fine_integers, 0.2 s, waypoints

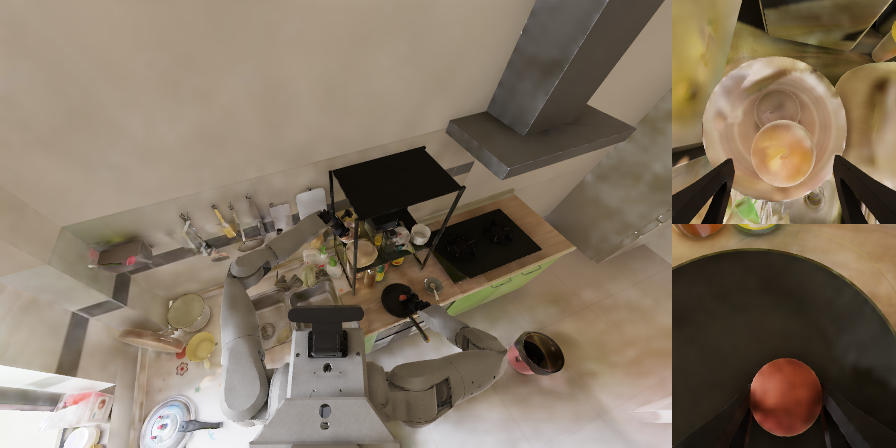R 524 -415 36, 58 32 -75, 49 -87 1, 46. L 775 -62 421, 28 -45 -85, -85 -53 0, 71. Camera -57 -39 1540, 62 1 -79, -1 -100 -3
52356,-41538,3617,-26944,-7068,-10263,4624,77530,-6231,42082,24393,-13559,6949,7110

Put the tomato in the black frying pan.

52405,-41494,3678,-26816,-7077,-10420,6204,77529,-6240,42085,24351,-13515,6959,7146
